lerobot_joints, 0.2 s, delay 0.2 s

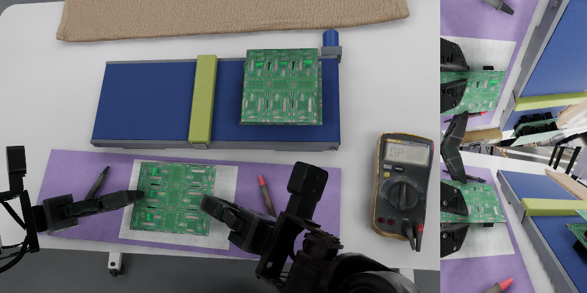R joints 14 -47 26 -120 -97 22 -15, 314 -51 44, 46 69 -56, -3 -62 -78, 13. L joints 12 52 -20 -114 99 33 6, 319 91 42, 38 -74 -56, -3 -62 79, 14. Camera 156 -200 752, 34 18 -92, 7 -98 -17
{"right_j1.pos": 14.3, "right_j2.pos": -47.1, "right_j3.pos": 26.3, "right_j4.pos": -119.9, "right_j5.pos": -96.7, "right_j6.pos": 22.1, "right_j7.pos": -15.3, "right_grip.pos": 13, "left_j1.pos": 12.1, "left_j2.pos": 52.1, "left_j3.pos": -20.0, "left_j4.pos": -114.4, "left_j5.pos": 99.2, "left_j6.pos": 33.1, "left_j7.pos": 6.4, "left_grip.pos": 15}

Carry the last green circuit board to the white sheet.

{"right_j1.pos": 14.1, "right_j2.pos": -46.1, "right_j3.pos": 27.1, "right_j4.pos": -118.4, "right_j5.pos": -95.3, "right_j6.pos": 21.6, "right_j7.pos": -14.5, "right_grip.pos": 27, "left_j1.pos": 11.3, "left_j2.pos": 51.3, "left_j3.pos": -20.8, "left_j4.pos": -112.9, "left_j5.pos": 97.9, "left_j6.pos": 33.1, "left_j7.pos": 5.3, "left_grip.pos": 28}
